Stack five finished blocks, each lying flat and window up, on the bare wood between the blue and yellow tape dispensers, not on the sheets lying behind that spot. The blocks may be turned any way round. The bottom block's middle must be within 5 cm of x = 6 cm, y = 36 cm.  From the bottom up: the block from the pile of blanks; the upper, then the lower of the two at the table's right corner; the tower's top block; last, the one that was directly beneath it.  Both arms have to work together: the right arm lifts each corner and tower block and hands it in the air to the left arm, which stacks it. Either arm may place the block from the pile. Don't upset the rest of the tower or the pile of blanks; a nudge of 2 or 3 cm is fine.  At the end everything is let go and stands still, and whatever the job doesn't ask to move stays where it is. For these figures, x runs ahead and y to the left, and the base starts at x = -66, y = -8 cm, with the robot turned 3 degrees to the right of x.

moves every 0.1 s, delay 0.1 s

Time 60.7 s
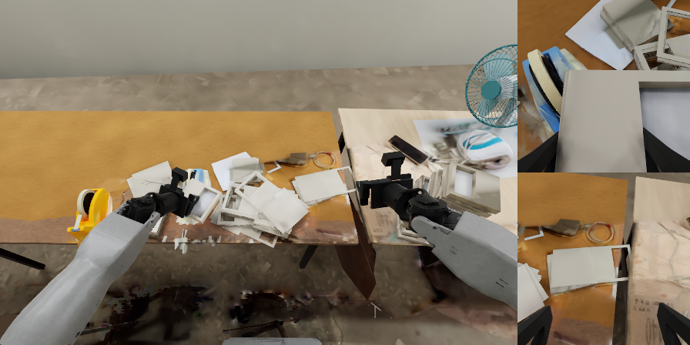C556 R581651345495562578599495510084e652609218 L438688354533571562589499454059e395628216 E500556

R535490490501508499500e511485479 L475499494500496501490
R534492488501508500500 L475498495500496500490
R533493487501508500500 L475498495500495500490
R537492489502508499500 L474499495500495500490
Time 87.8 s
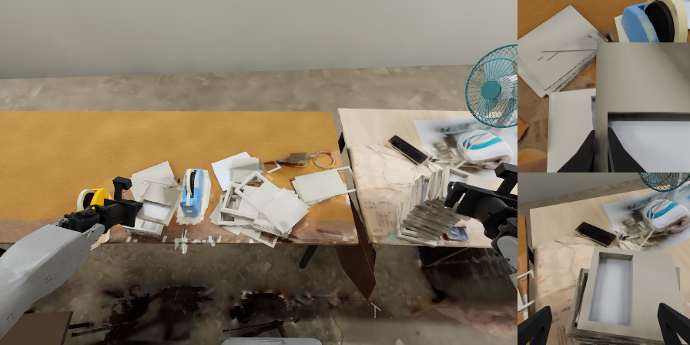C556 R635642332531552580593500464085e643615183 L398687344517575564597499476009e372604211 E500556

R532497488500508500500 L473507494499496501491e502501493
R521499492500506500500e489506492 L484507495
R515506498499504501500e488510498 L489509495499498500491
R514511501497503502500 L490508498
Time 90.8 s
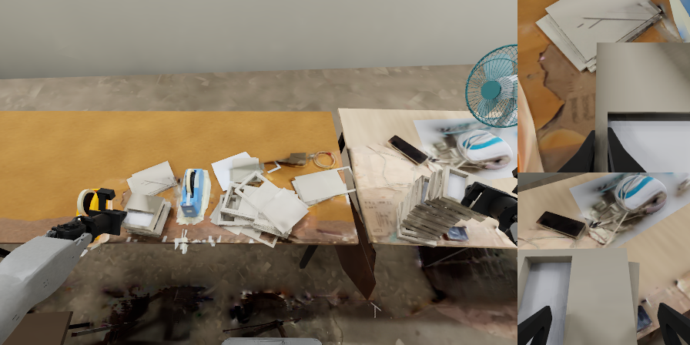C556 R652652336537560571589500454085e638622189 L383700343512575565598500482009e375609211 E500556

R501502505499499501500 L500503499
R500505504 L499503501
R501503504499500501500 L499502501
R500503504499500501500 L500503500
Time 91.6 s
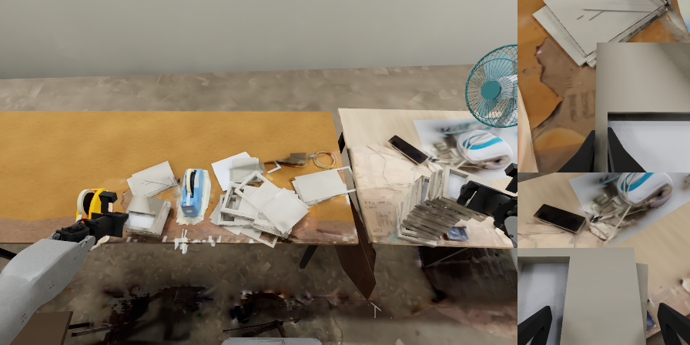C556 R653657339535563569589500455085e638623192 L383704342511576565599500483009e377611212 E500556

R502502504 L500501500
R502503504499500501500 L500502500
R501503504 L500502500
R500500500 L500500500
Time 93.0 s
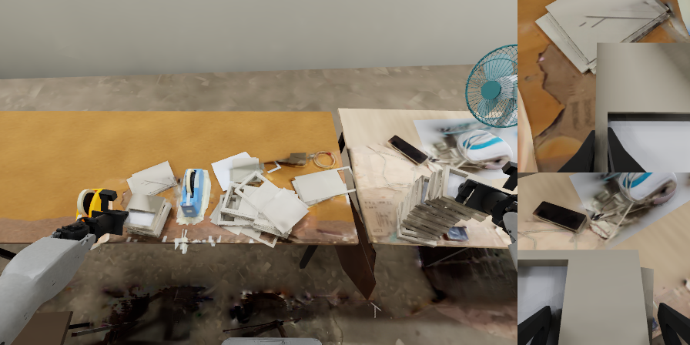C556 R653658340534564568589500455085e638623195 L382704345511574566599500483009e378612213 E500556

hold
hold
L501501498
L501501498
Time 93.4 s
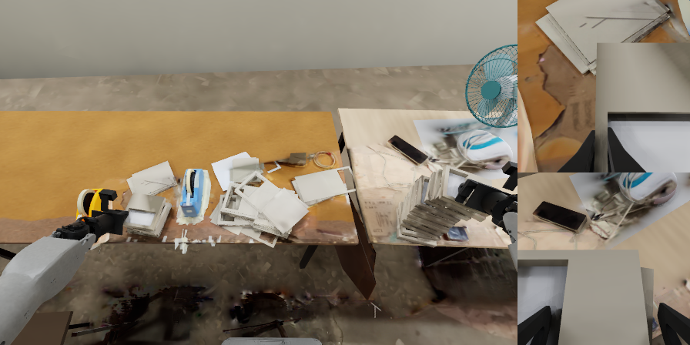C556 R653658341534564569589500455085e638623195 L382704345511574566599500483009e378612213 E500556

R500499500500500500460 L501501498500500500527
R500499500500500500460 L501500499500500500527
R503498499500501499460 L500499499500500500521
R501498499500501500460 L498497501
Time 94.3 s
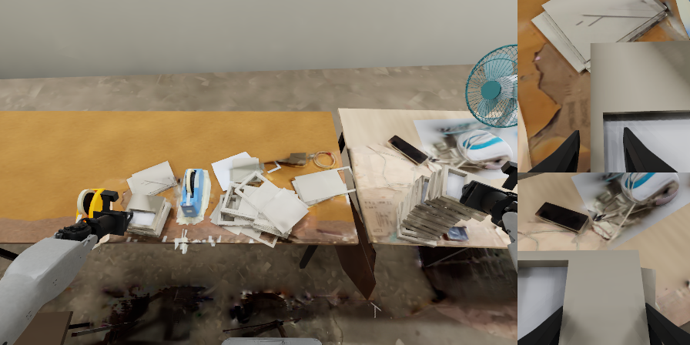C556 R653658341533564569590501456060e638623195 L383704344512574566599500483035e377611212 E500556

R497472501 L499479493
R493462505501498500490 L501477491
R480467511503495500490 L510482491499502500500
R471475515503493499490 L516487491499504500500
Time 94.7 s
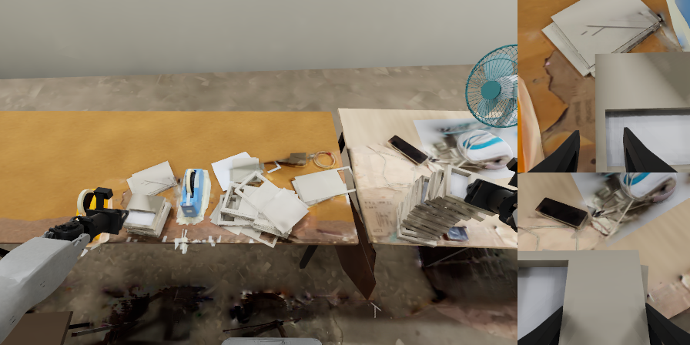C556 R651651340532566567590499457060e639622195 L383696342512574566598501482035e374607210 E500556

R464486515503492500490e509492511 L521491495499505500500
R463490515502491501490e510491511 L525495496499505500500
R467487515503492500490 L526495498500504500500
R468484517504492499490 L526495499500504500500
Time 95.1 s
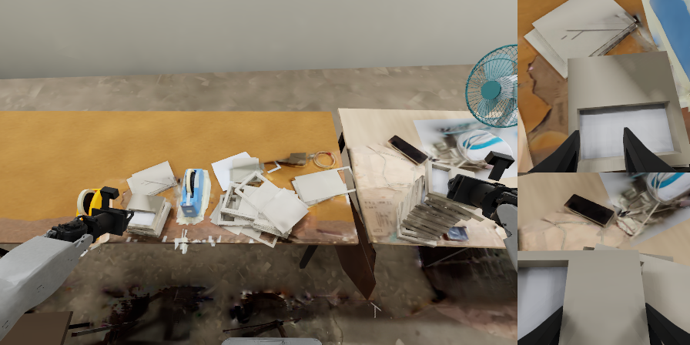C556 R637651343525567570594499467060e641621199 L392694341516574565597501476035e372605209 E500556

R464485517503491500490 L525495500500505499500
R463488516502491501490 L526495500499505499500
R466487516503492501490e507493517 L526493501500505500500
R466486516504492500490e508492518 L527490504501505500500e505506501
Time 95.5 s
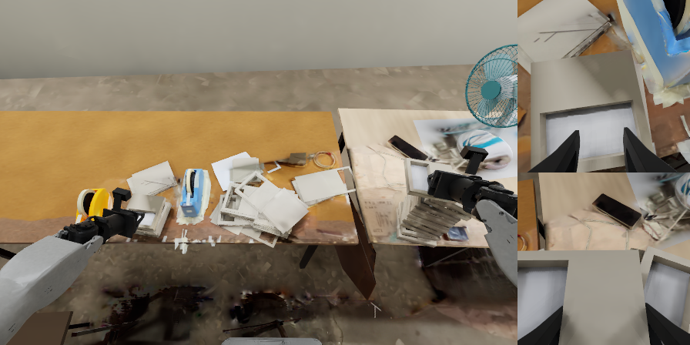C556 R622651348517567572598499478060e641621204 L401693340520575563595500470035e373606209 E500556

R466487515503492500490 L526491503500505499500e506507501
R465488515503492501490 L527494501499504498500
R464491514503491501490 L526492503500504499500
R463494512503491501490e501497517 L526491504501505500500
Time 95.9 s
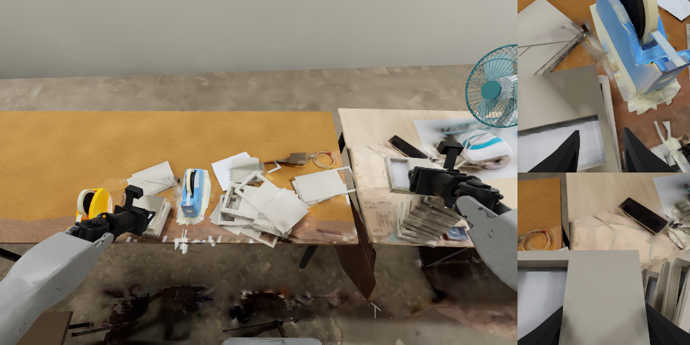C556 R609651352509566574599498489060e642621210 L411691340524575561593500464035e375608209 E500556

R463498510502492501490e501497516 L526491504501505500500
R466499510503492501490 L526491504500505499500
R469497511503492501490 L526491505500505499500
R469499510503493501490 L525489506500505500500
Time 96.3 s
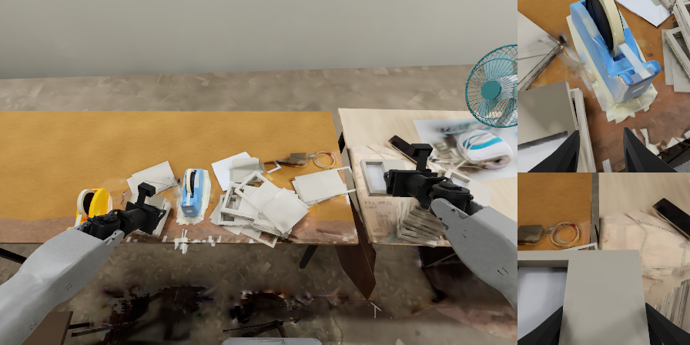C556 R595655353501566575600498501060e641622214 L420689341528575560591500458035e376609211 E500556

R466501509503492501490 L525489506500505500500
R462503508502492502490 L526489506500505499500
R463502509502492502490 L526489506500504499500
R464500510502492502490e494502517 L526489505500504499500
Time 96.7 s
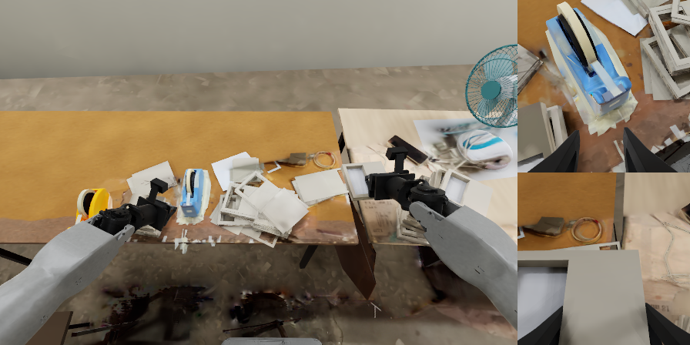C556 R582661354492567574599498512060e639624219 L429686343531576557588500452035e377611215 E500556

R466500510503492502490e495501517 L526489505501505499500
R466499510503492502490 L525490506501505499500
R466500509502493502490 L525490506500505500500
R463501509502492502490 L526489506500505500500
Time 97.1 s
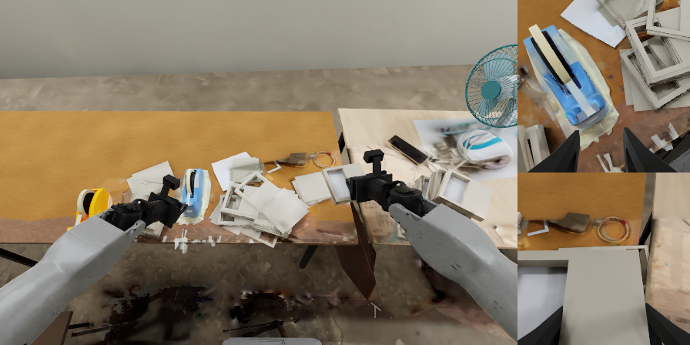C556 R571665355485566573598499521060e636625223 L437684344535576556585500447035e379613217 E500556

R462501509502492502490 L526488506501505499500e509507509
R463501509502492502490 L526489506500505499500e509507509
R464500510503492502490 L527491504500505499500
R465500510503492502490 L526488506501505499500
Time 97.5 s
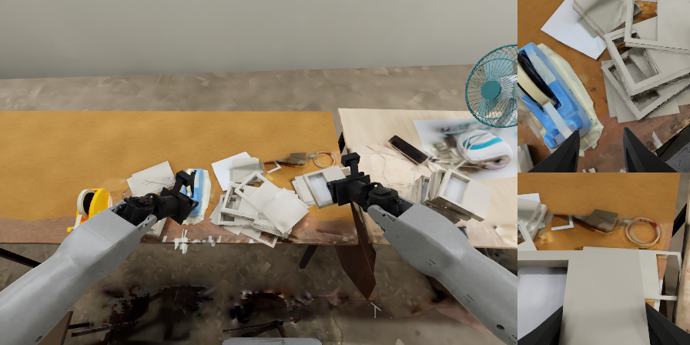C556 R557670356477567571595499531060e631628229 L447682346538576553581500441035e381616221 E500556

R463501509502492502490 L525488506500504499500
R461501509502492502490 L526489506500504500500
R462500509502492502490 L526489506500505500500
R462499510502492502490 L527488505500505499500
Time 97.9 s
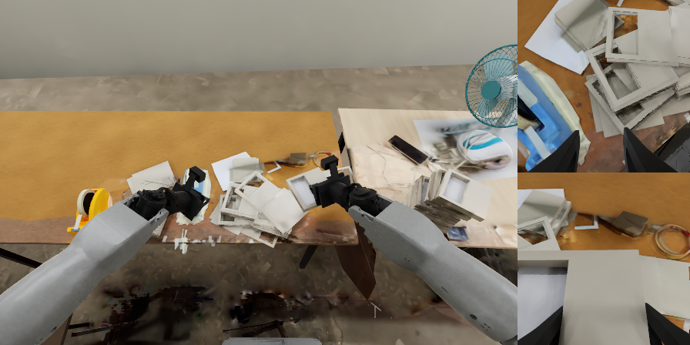C556 R544676358470567568591499542060e626631234 L456679347541576550577500436035e384618225 E500556

R463500510502492502490 L525487506501505499500
R463499510502492502490 L525488506501505499500
R463500509502492502490 L525490505500505499500
R462500509502492503490 L525490505500505500500e504498518
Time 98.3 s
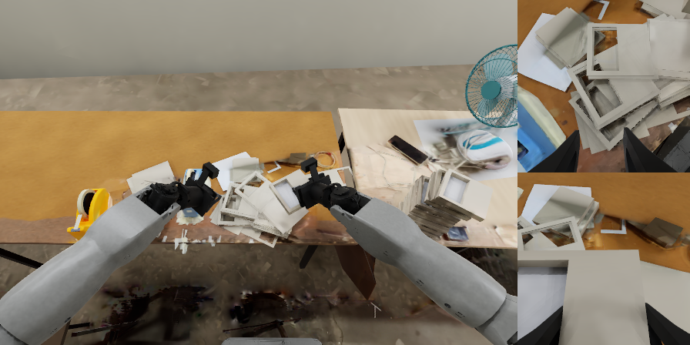C556 R531681359463567564586499551060e620632241 L465676349545576547573499431035e387619230 E500556

R462500509502492503490 L525491508500504500500e506498520
R463499509502492502490 L523491511500503500500
R475494508502495502490 L514491510
R478493508502496502490 L512496508501501499500
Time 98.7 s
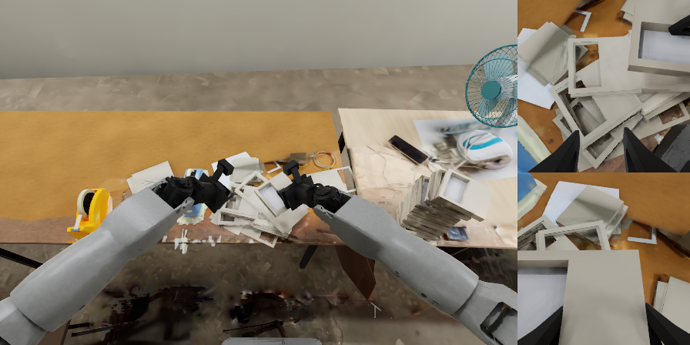C556 R519686360456567560580499560060e614634247 L475674351548576544568499427035e390620236 E500556

R478495507502495502490 L511502506
R479497507502495502490 L512504505500501500500e504498512
R479494505502496503490 L513501504e503496512
R482492505501497502490 L508496508
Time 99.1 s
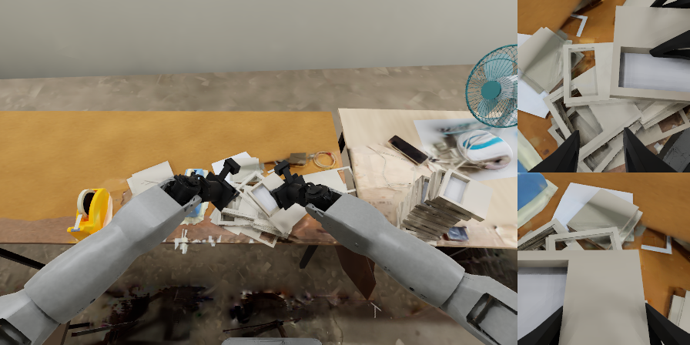C556 R512688361453566558577499564060e610634250 L481677351549576542567498426035e392621239 E500556

R485492505501497502490 L503494511
R487492505502497502490 L504498508
R488492505502497502490 L506500505
R487493503501497502490 L507500504500501499500
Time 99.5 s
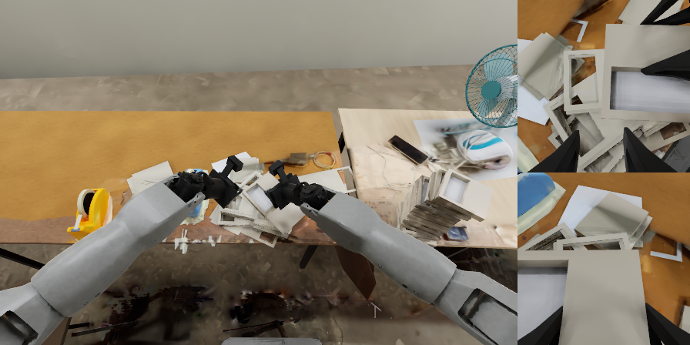C556 R508689362451566557575499566060e607634252 L481676355549576544568499426035e393621242 E500556

R486492504501498502490e491501503 L506500504e500495509
R487491504502498502490e491501502 L505499504e499494509
R490491503501498502490 L503496504
R494491502 L498496505
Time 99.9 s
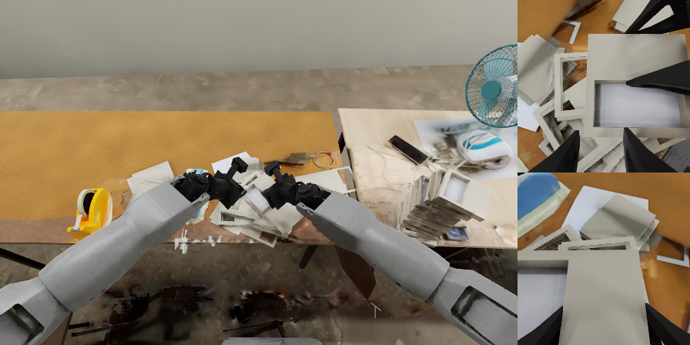C556 R506689362450566556574499567060e605635253 L484678354550576542566498425035e394621244 E500556

R497491503 L498496503
R497491503 L500497501
R496491503 L500497501
R497492503 L500497501
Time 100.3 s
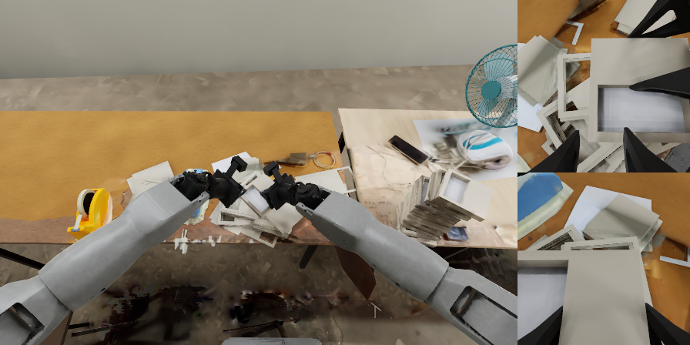C556 R505689362450566555573499568060e605635253 L484678355550576543567498426035e394621244 E500556

R498493503 L500497501
R498494501 L500497501
R498496500 L500497501
R499498500 L500498501
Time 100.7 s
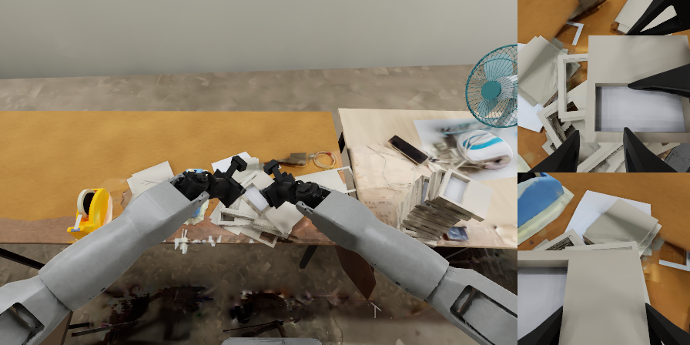C556 R505688362449565556573499568060e605635253 L484678355550575543567499426035e394621244 E500556

hold
L500498500
hold
L501502503
L502506507
L504509511
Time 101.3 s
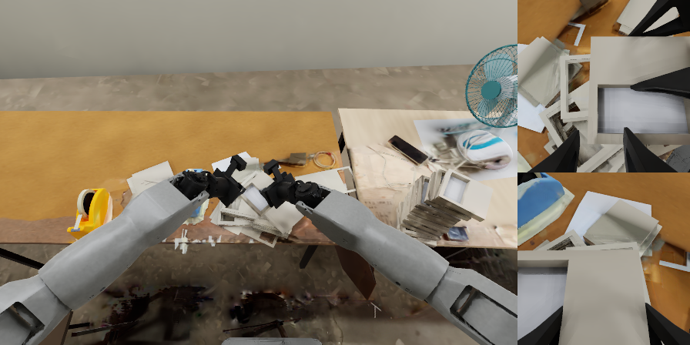C556 R505688362449565556573499568060e605635253 L483678357549575544567499426035e394621245 E500556

L509510511
L510510509
L509509507
L506507506e505498509
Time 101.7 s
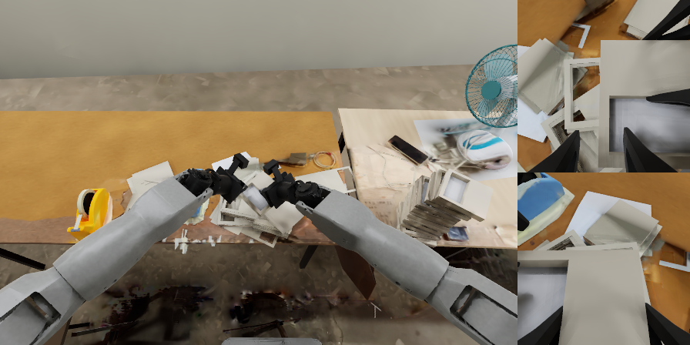C556 R505688362449565556573499568060e605635253 L485683362549575544568499426035e398622249 E500556

L505506504e503497508
L504504504
L503503505
L505503503
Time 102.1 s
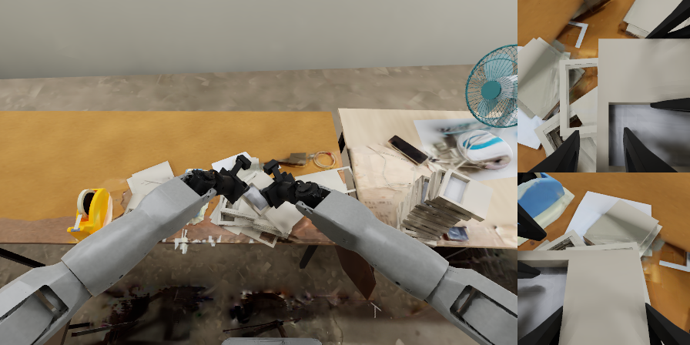C556 R505688362449565556573499568060e605635253 L486686363549575543567499426035e400622250 E500556

L505503502
L505505501
L504504500500501500465
L503501499500501500465
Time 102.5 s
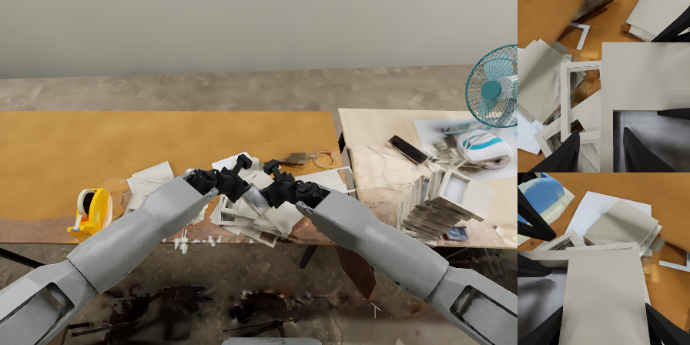C556 R505688362449565556573499568060e605635253 L487688364549575544567499426020e401623251 E500556

L502498500500501500480
L500498501500500501491
L500499500500500500491
L500499500500500500491
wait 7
R500498500
R500498500
R500498499
hold
R500498500
R500498500
R500498500
R500498500
R500498500
R500498500
R500498500
hold
hold
hold
hold
R499498500
hold
hold
R500498500500500501527
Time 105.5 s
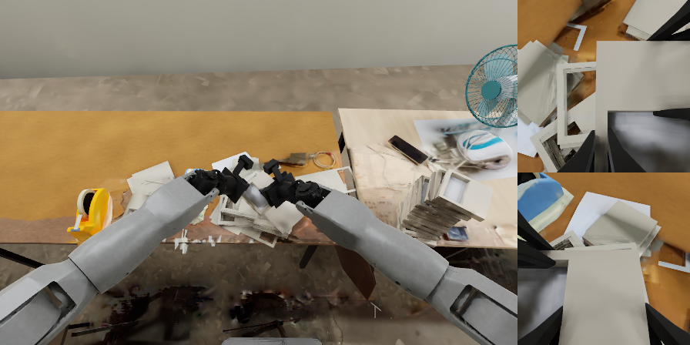C556 R505688363449565556573499568060e605635253 L488687364550575543566499425009e401623252 E500556

R500498500500500501527
R500498500500500500524
R504501502500501499506 L502497499
R503501502 L503497499
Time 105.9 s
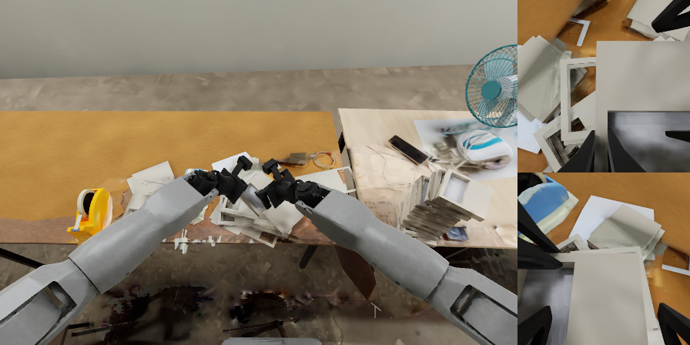C556 R503687362447564555572500569085e605635253 L486689364549576543567500426009e401623252 E500556

R502500502 L502496500
R502500501 L502497500
R502496500 L501497500
R502493498 L500497500
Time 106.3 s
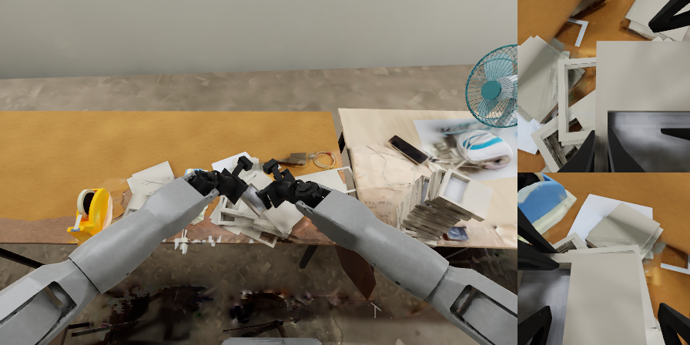C556 R504687363448565556573500569085e605635253 L487689364549576543567499426009e401623252 E500556

R502491498 L500498500
R503490498 L500498501
R504492498 L491499499500498500491
R504492498 L483499497500497500491
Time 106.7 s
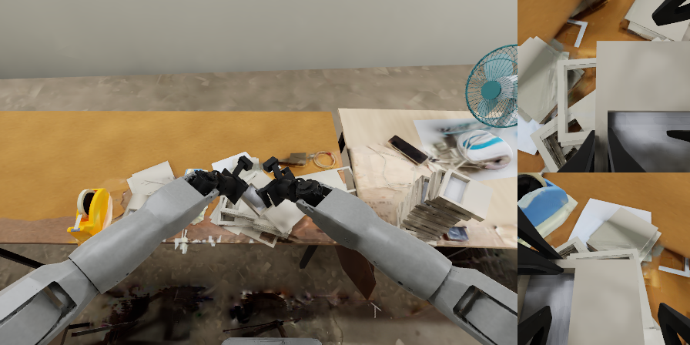C556 R504683362448564556573500569085e606634253 L487688364549575543567499426009e400623251 E500556

R504492497 L472499495500495501491
R504492497 L464502492500494501491
R504493497 L462503490499494501491
R504493497 L463503490499494501491
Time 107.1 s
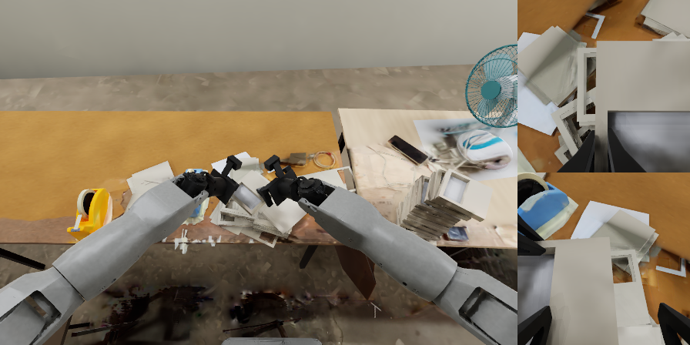C556 R505681361448564556573500569085e608634253 L477687363546575547572499430009e397622247 E500556

R504493496 L465502491500494501491
R505493496 L465501491500494500491
R506494495 L465501490500495500491
R506494495 L464502490500494501491
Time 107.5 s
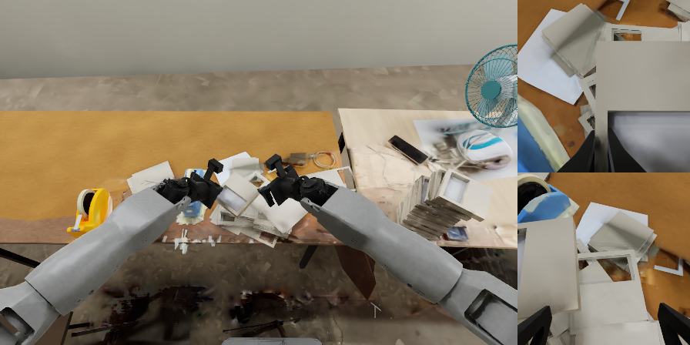C556 R506678360448564556573500569085e610633252 L462688359542575551578499438009e389619239 E500556

R506495495 L463502491500494501491
R506495494 L465502491500494500491
R507495494 L465502491499494500491
R507496494 L464502490499494501491
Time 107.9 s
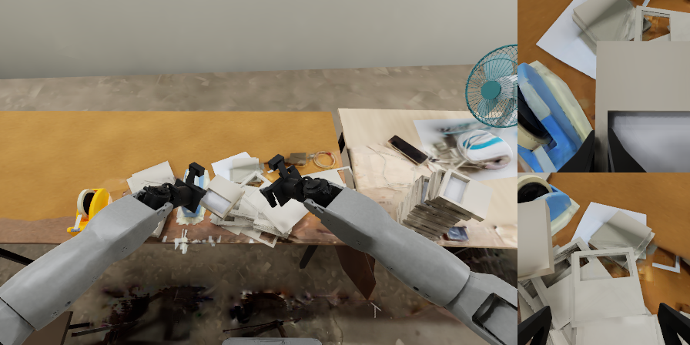C556 R508676358448564556573500569085e612633250 L448689357537575554583499445009e384615233 E500556

R507497494 L464501491500494501491
R507497494 L464500491500494501491e490492482
R507497494 L464501490500495501491e491493482
R507497494 L466503489499495501491
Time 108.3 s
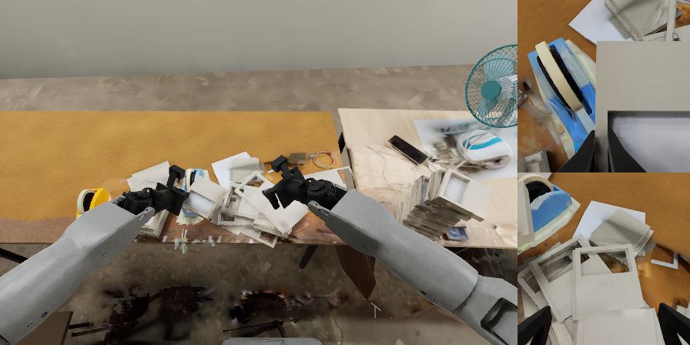C556 R510675356448564556573500569085e614632249 L434688355532575558588500453009e380612227 E500556

R507497493 L466504489499494501491
R507497493 L465503490499494500491
R507497493e511493498 L463500492500494500491
R507497494e511492499 L462501491500494501491
